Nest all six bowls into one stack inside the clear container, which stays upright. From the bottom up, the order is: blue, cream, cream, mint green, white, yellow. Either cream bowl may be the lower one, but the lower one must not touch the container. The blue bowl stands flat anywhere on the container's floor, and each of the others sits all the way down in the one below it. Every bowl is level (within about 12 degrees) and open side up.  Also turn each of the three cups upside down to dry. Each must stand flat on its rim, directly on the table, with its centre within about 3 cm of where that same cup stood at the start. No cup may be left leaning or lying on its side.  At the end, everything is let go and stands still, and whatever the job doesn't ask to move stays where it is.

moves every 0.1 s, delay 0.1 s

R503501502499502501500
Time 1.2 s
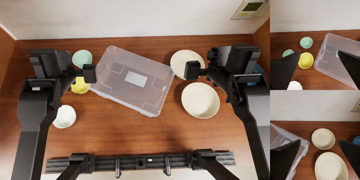C569 R562617322496562578600501504086 L442620318499563578600501500085

R509505506498506503500
R520511512496512506500
R532518517494519510500
R542524520492525513500
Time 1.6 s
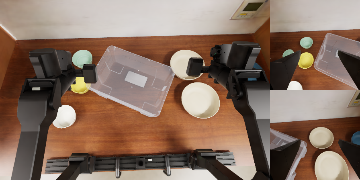C569 R568620325501565576599507492086 L442620318499563578600501500085

R552530520491529515500
R560535518492533516500
R567539514493537517500
R572543508493539518500
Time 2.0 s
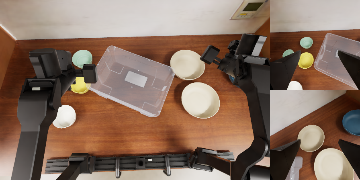C569 R589633333517575564584523451086 L442620318499563578600501500085

R575547501493541518500
R575550494494541517500
R573549487496540515500
R567548481497538514500
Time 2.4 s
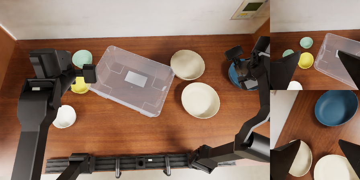C569 R619652333529586543537531412086 L442620318499563578600501500085

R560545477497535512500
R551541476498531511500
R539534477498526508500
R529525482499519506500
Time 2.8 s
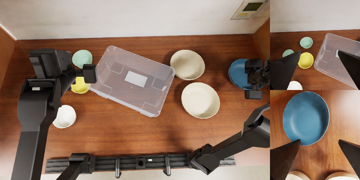C569 R642669324531592524488529405086 L442620318499563578600501500085

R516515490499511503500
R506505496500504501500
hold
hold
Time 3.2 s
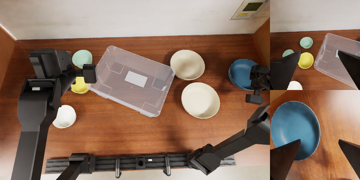C569 R648675320530593519474527407086 L442620318499563578600501500085

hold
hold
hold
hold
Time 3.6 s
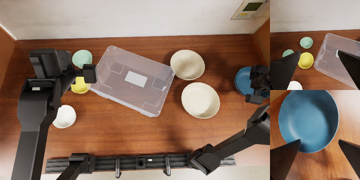C569 R648675320530593519474527407086 L442620318499563578600501500085

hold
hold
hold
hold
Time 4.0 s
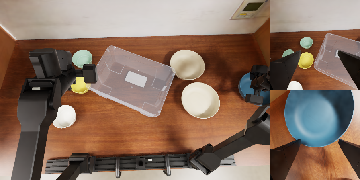C569 R648675320530593519474527407086 L442620318499563578600501500085

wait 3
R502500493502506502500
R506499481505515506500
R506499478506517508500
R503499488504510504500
